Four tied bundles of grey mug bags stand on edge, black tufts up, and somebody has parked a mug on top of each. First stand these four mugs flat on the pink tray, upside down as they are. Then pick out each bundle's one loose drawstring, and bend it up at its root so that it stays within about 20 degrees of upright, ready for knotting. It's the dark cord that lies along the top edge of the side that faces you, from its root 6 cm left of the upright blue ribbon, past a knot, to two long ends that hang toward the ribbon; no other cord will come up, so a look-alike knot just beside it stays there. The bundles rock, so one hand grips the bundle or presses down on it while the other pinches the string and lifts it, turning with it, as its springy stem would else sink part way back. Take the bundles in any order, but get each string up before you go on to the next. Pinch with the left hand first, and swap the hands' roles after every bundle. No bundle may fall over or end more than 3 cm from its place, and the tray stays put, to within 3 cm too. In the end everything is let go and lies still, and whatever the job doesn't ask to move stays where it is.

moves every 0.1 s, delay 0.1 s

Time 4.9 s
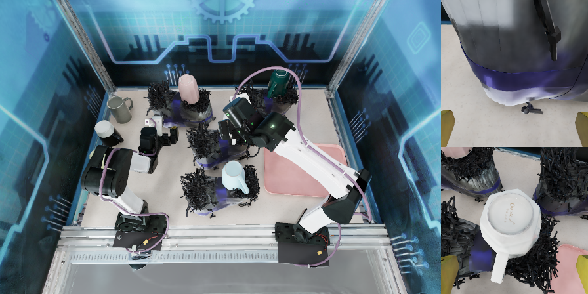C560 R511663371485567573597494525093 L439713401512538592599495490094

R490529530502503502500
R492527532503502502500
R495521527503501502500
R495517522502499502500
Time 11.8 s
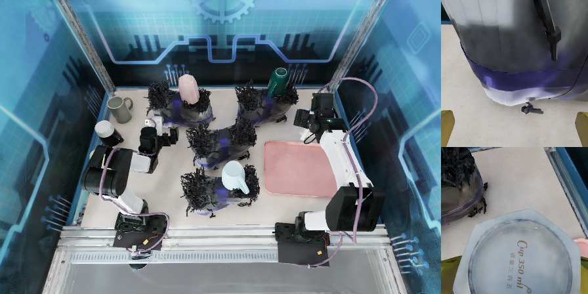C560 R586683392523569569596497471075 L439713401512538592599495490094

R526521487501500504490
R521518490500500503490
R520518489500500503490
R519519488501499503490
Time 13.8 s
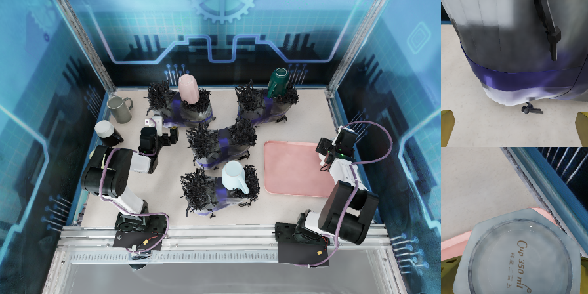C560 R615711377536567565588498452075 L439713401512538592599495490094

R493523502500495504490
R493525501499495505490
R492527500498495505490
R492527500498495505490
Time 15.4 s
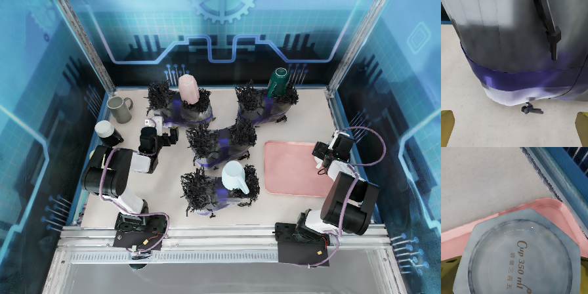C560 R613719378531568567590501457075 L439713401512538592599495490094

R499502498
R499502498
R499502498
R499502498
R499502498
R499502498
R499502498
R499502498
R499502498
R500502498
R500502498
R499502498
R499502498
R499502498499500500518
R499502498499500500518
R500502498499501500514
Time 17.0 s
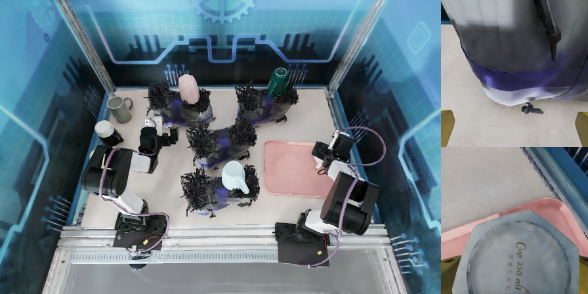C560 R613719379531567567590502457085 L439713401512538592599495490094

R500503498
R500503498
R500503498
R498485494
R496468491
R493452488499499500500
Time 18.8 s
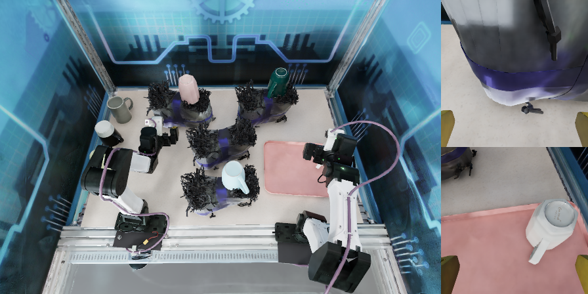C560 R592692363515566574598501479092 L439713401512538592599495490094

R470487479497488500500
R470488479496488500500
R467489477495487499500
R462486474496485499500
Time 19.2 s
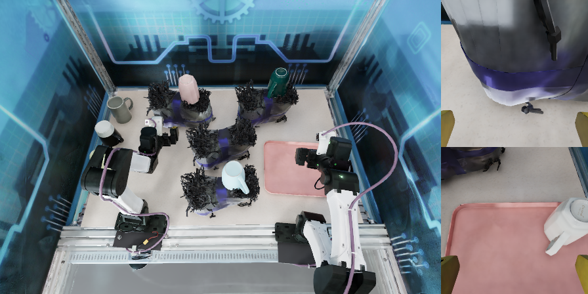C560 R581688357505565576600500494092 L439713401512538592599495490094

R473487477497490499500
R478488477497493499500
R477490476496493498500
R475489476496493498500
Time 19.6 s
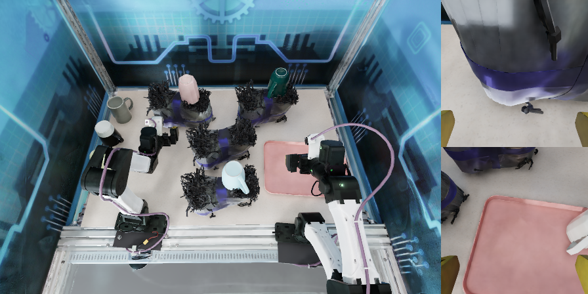C560 R569683351492565576599500511092 L439713401512538592599495490094

R475486475497493498500
R478485475497494498500
R488489481498498497500
R489489482498499497500
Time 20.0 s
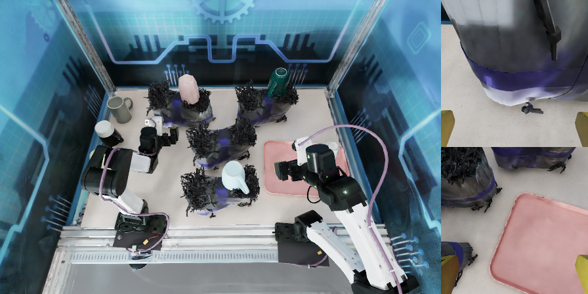C560 R556678343478565573596500528092 L439713401512538592599495490094

R487490482498499496500
R479486479498495497500
R478485480499495496500
R491490488499501496500
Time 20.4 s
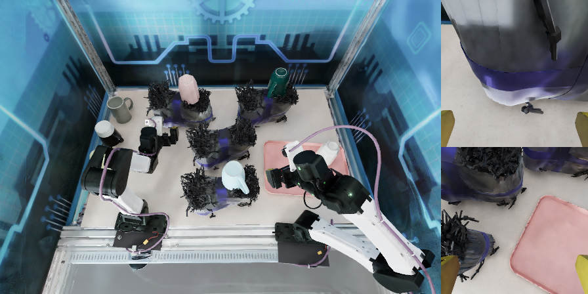C560 R546674336468565569591501541092 L439713401512538592599495490094

R491490489500501495500
R489489488500500495500
R483486486501496495500
R480486486501496496500
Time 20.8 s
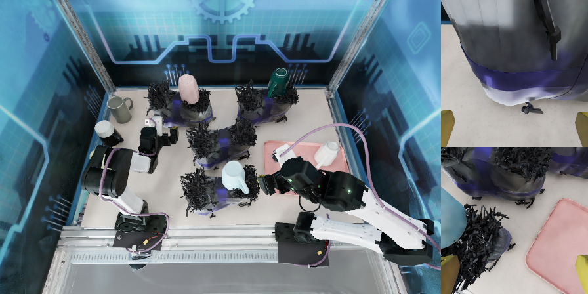C560 R537671329462566565586500550092 L439713401512538592599495490094

R480486486502496495500
R479485485502495496500
R485487490502497496500
R490489494503498496500
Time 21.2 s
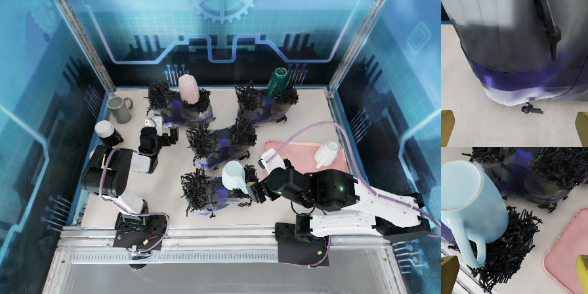C560 R526666321454567559579500561092 L439713401512538592599495490094

R492490495503498496500
R491491495503497495500
R493491496503498496500
R495493498503498496500
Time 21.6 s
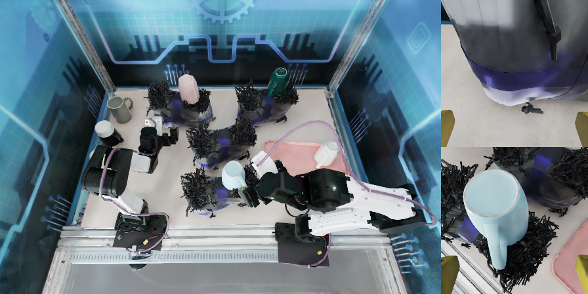C560 R521664319452567556576500565092 L439713401512538592599495490094

R498494498503499496500
R499495499503499496500
R498495499503499496500
R498495500503499495500
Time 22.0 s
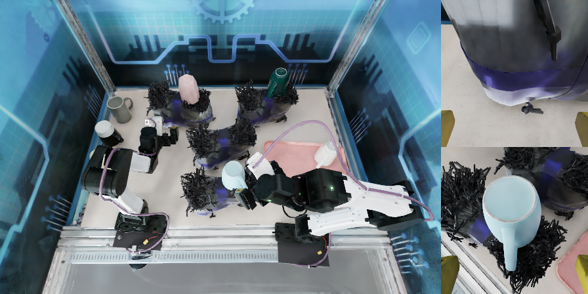C560 R518663317450567554574500568092 L439713401512538592599495490094

R498495499503499495500
R500496500503499496500
R503498501503500496500
R505499503503501496500
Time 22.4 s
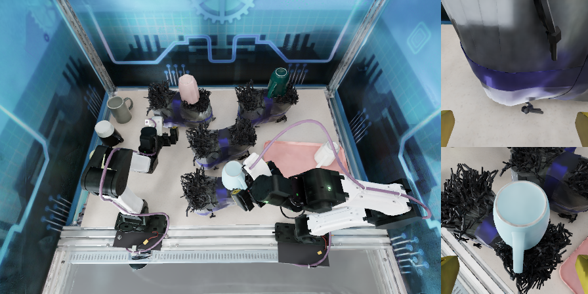C560 R516662316449567553572500569092 L439713401512538592599495490094

R505499503503501496500
R505499503503501496500
R505499503503501496500
R504499503503501496500
R503499503503501497500
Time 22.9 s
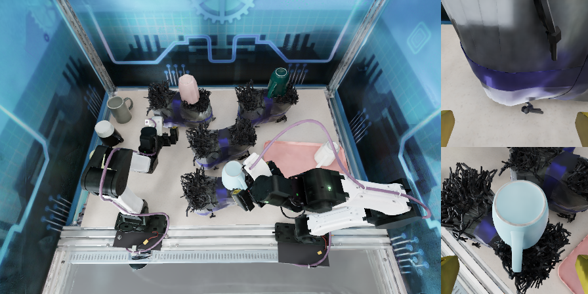C560 R517661316450568554572498569092 L439713401512538592599495490094

R503500502502501498500
R502500501
hold
hold
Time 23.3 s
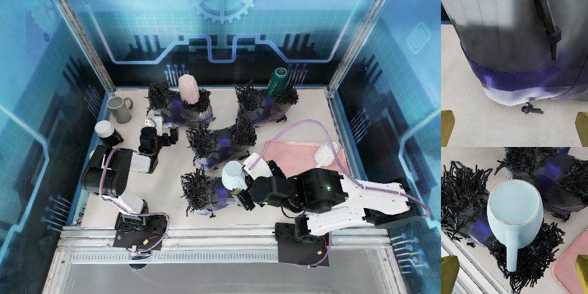C560 R517661316452568556573495569092 L439713401512538592599495490094

hold
hold
R492510507
R484521515499499500500
R482523515
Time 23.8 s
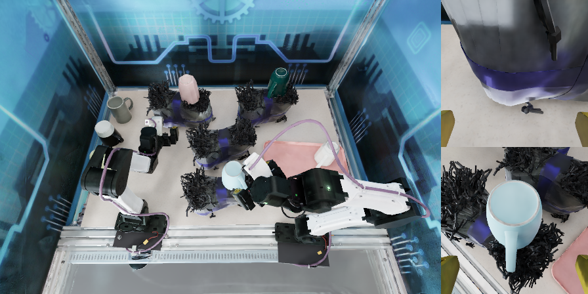C560 R517662317453567557573494568092 L439713401512538592599495490094

R477528514498497500500
R472528514498495502500
R471529515498495503500
R472528515498495503500
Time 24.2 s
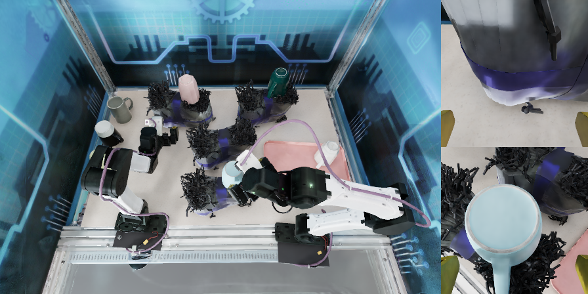C560 R514670324456569558575492566092 L439713401512538592599495490094

R474519510498495505500
R477515508499495505500
R482510503499495505500
R487508500498496504500
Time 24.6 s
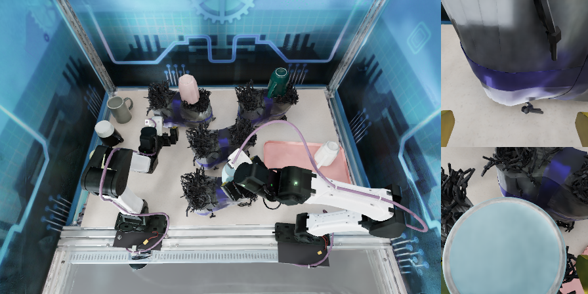C560 R509676328455569557574492567092 L439713401512538592599495490094

R490506499498497503493
R492506499498497502493
R493507499498497502486
R493507499498498502486
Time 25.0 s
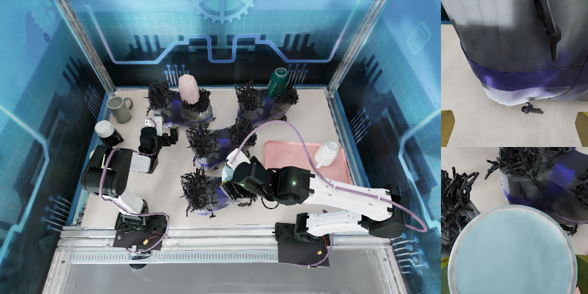C560 R508676328454568557573493568084 L439713401512538592599495490094

R495506499498498501486
R497504499499499501486
R498503499499499500486
R499503499499499500493
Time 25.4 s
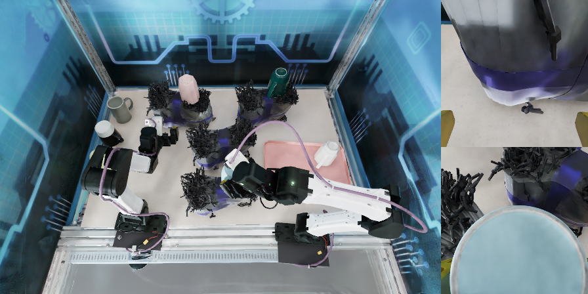C560 R506677328452568556572495569074 L439713401512538592599495490094

R500503499499500499493
R501497499499500499493
R501491499
R501485499
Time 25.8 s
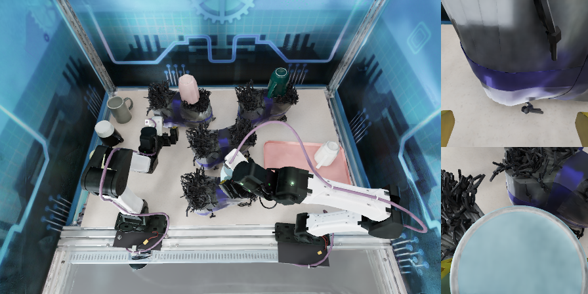C560 R506677328451567555572495569074 L439713401512538592599495490094

R502479499
R503469499
R504460500
R503453501502501503490
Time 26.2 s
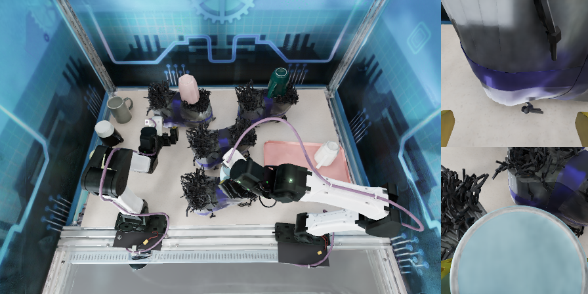C560 R505674327453570553571495570074 L439714401512538592599495490094

R504453502502501502490
R506466501
R507479501
R508488501
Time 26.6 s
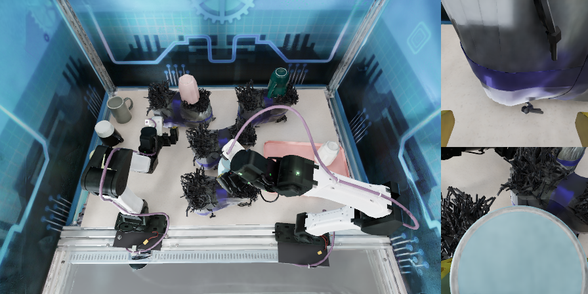C560 R504664327451569553571496570074 L439714401512538592599495490094

R507489501
R505487502
R504486502502502502490
R503486502502502502490
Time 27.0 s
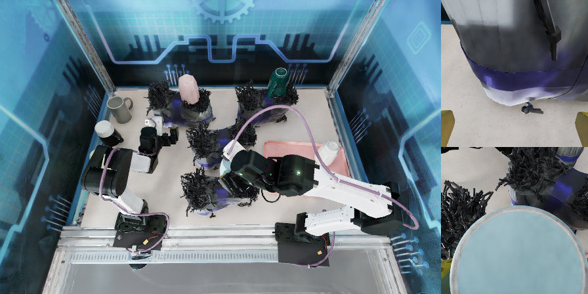C560 R505664327452570553571495571074 L439714401512538592599495490094

R502489502502502502490
R502495502
R502499502
R501499502
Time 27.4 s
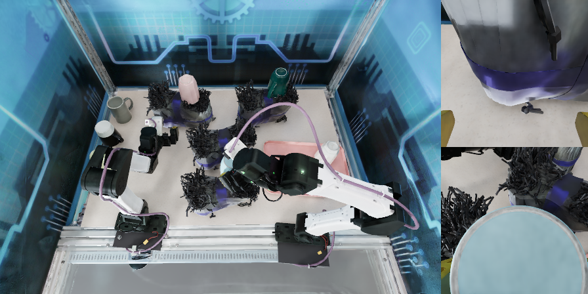C560 R506661327451569554571496570074 L439714401512538592599495490094

hold
hold
hold
hold
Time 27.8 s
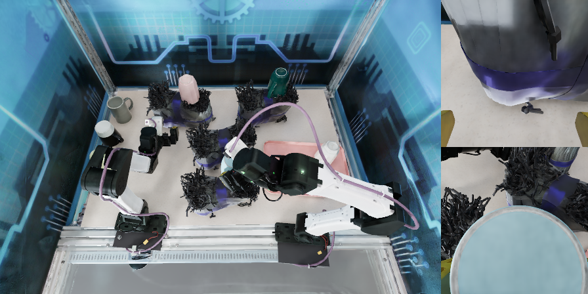C560 R506661328452569555572494569074 L439714401512538592599495490094

hold
R511502510499504501490
R522505520499507500490
R531508528498510500490
R525508518498506500490
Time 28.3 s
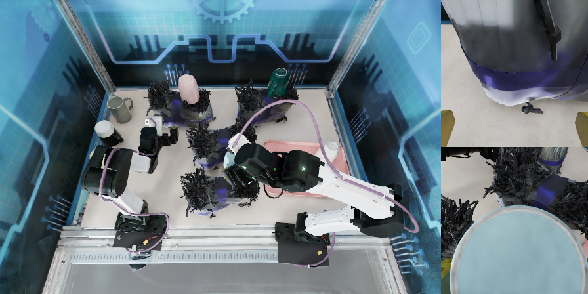C560 R510661333456568559577495563074 L439714401512538592599495490094

R523510514497504500490
R523512515497503500490
R530515521496506499490
R521511514497503500490
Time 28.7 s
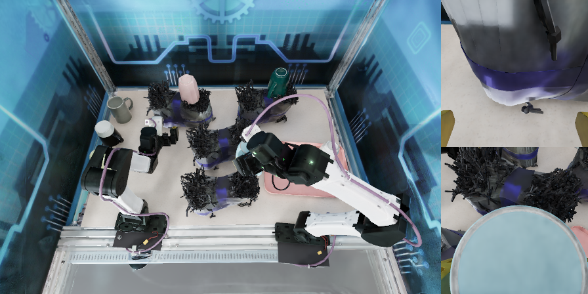C560 R520663342465570563585495553074 L439714401512538592599495490094

R518510512498502501490
R520512513498502501490
R528513519498505502490
R519509514499502502490
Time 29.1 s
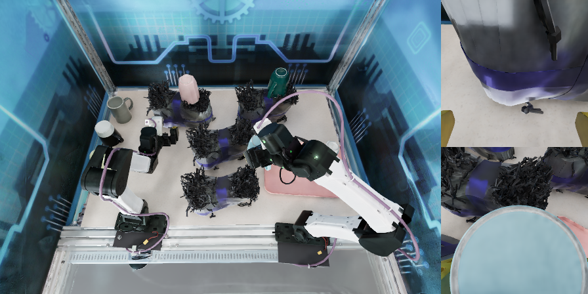C560 R530666349473572564590495543074 L439714401512538592599495490094

R517508513499501503490
R519509514499501503490
R527512518499504503490
R518509512500502503490
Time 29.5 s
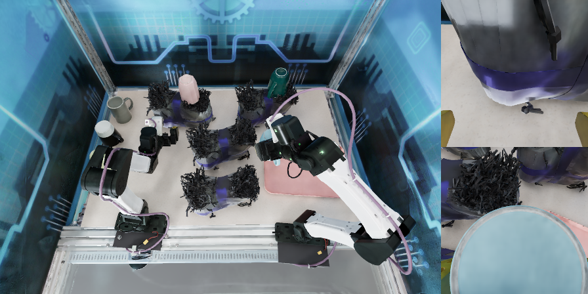C560 R540669355481573565594495533074 L439714401512538592599495490094

R516509509501501504490
R519509510501501504490
R528511513501504504490
R519508511502502503490
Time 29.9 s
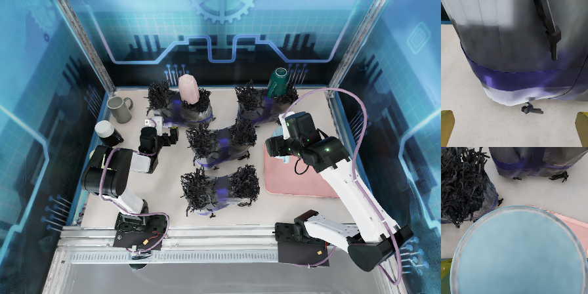C560 R551672359488574566597496523074 L439714401512538592599495490094

R517509508502501504490
R520510507503501504490
R529512507503504504490
R519509505503501503490
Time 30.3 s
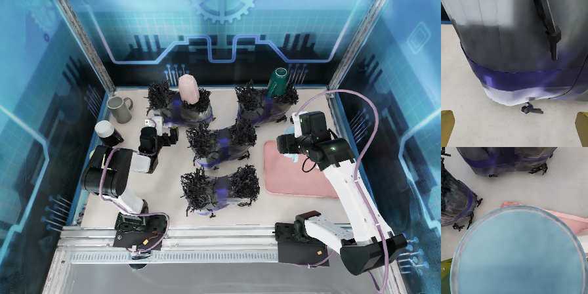C560 R562676363495575566599497511074 L439714401512538592599495490094

R517509504504500504490
R520510504504501504490
R530513503504504504490
R519509503504501503490
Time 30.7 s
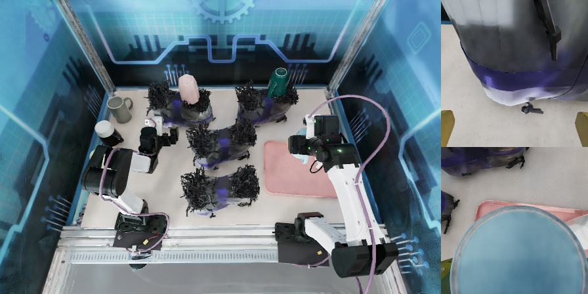C560 R573679363502575566600497500074 L439714401512538592599495490094

R517510501505500503490
R519511500506500503490
R528514498506503503490
R518510500506501502490
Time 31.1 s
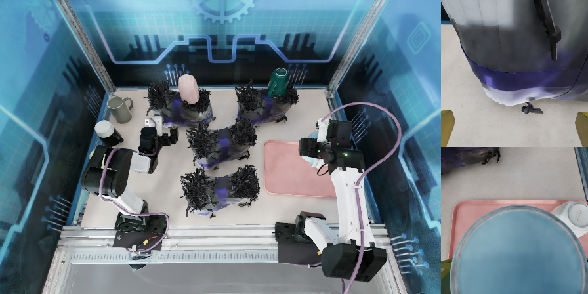C560 R584684362508575566599498489074 L439714401512538592599495490094

R516510499506500502490
R518511497507501501490
R527514493507504501490
R517511497507501501490
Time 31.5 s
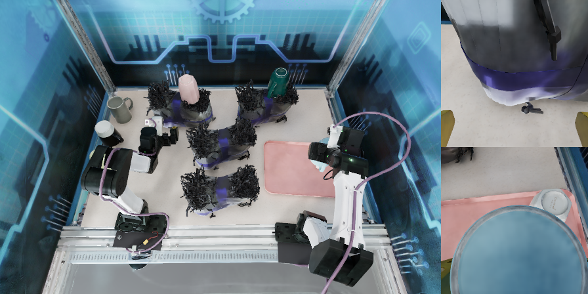C560 R594688359515574565598499478074 L439714401512538592599495490094

R516510497507499501490
R518511496508500501490
R525514491508503500490
R515510496508499500490
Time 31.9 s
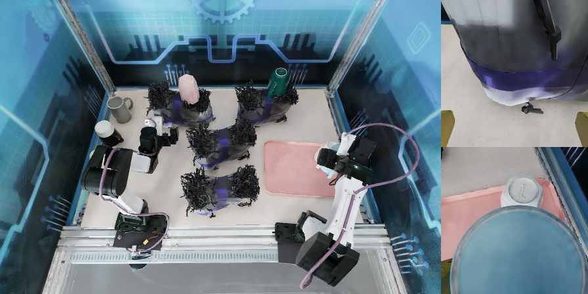C560 R604693355522574564595499467074 L439714401512538592599495490094

R513512498508498499490
R515515499509498499490
R521522495508501499490
R513515499508498499490
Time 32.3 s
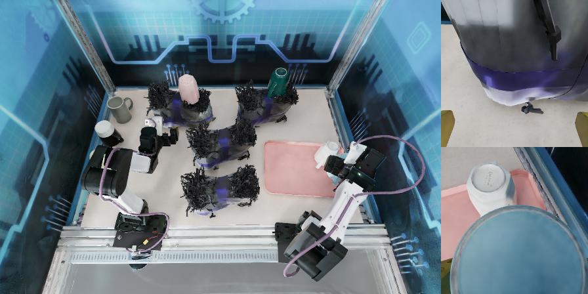C560 R613700350528573562591500459074 L439714401512538592599495490094

R506519506508495498490
R501525510508493498490
R500533509507494499490
R500525508506495499490
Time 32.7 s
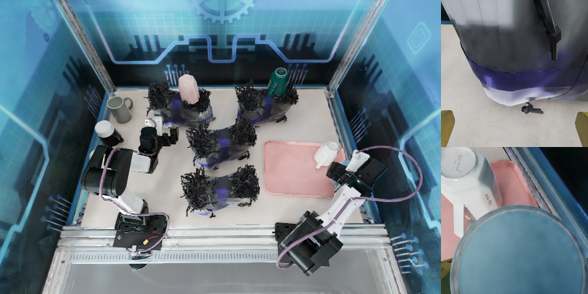C560 R617708348531572562589500455074 L439714401512538592599495490094

R500517510507494498490
R500512512508494497490
R498514510507494498490
R496515509506494499490
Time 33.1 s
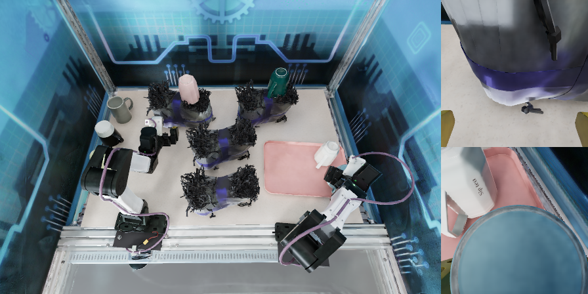C560 R618715348532571562589500455074 L439714401512538592599495490094

R496510509506494500490
R496507509506494499490
R495507508506494500490
R494509507505494500490
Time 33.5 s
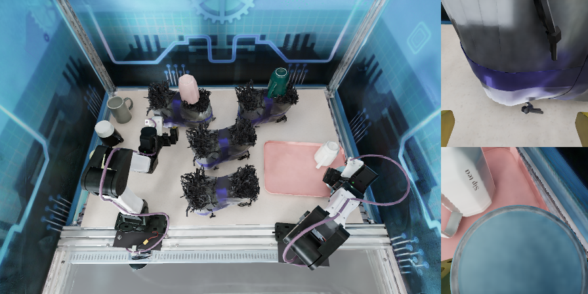C560 R618719348532571563589500455074 L439714401512538592599495490094

R493511506505494501490
R493510506505494500490
R493507507505494500490
R493503507505494500490
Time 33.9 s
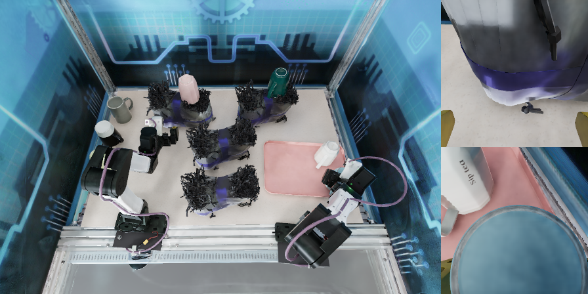C560 R618722348532571563589500455074 L439714401512538592599495490094

R494501507505494500490
R493502506504494501490
R492503506504494501490
R492503506504493501490
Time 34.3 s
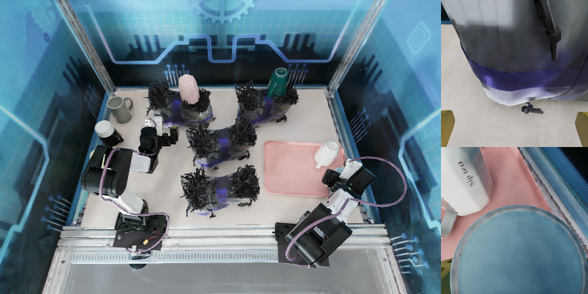C560 R618722348532570564589500455074 L439714401512538592599495490094

R493502505504494501490
R494501504503496501490
R496500502501497501490
R497501501
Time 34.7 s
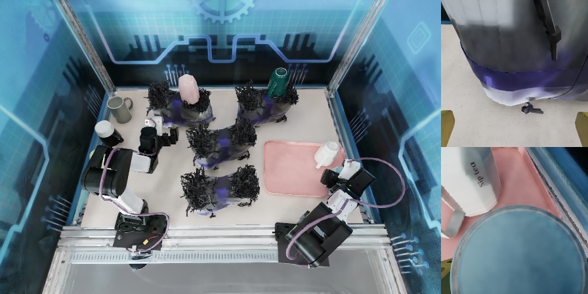C560 R617722350529568567591501459074 L439714401512538592599495490094

R498501500
hold
hold
hold
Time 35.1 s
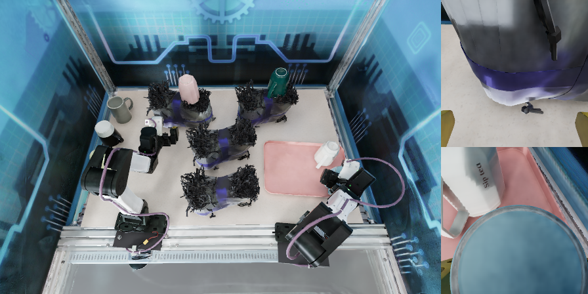C560 R616722350528568568592502460074 L439714401512538592599495490094

R500501499500501501520
R500501499500501501520
R500501499500501500514
hold
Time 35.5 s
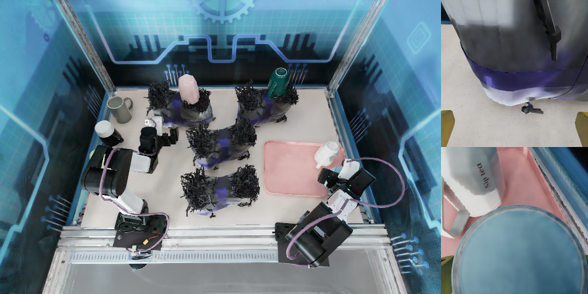C560 R616722350528567568592502460092 L439714401512538592599495490094

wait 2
R499484495
R497468492
R495452490
R493443491499499501500
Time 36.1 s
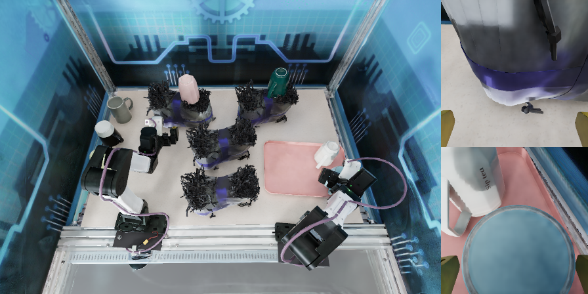C560 R616717349530566569591501459092 L439714401512538592599495490094

R473453498499495503500
R454465505499491505500
R445479509500490506500
R451484509500493505500
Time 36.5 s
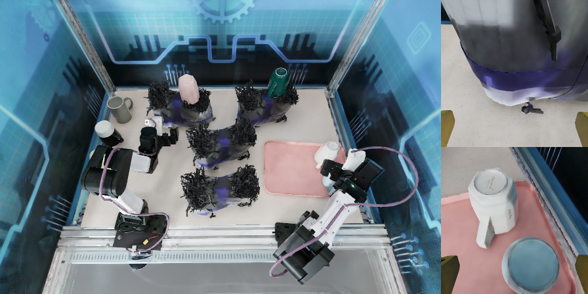C560 R609700351525562574594501467092 L439714401512538592599495490094

R465486506500498504500
R470483508501499502500
R472479510502500501500
R476479509503501500500
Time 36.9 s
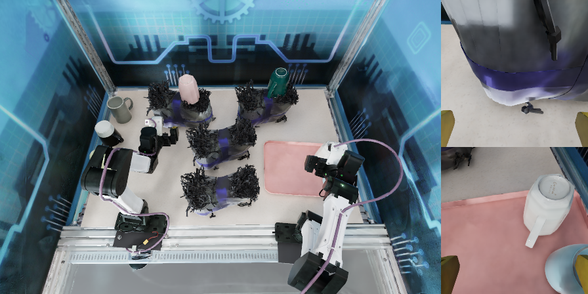C560 R593697355513562577598505480092 L439714401512538592599495490094

R476477510504501499500
R476477511505502499500
R477475512505501498500
R477474515506501499500
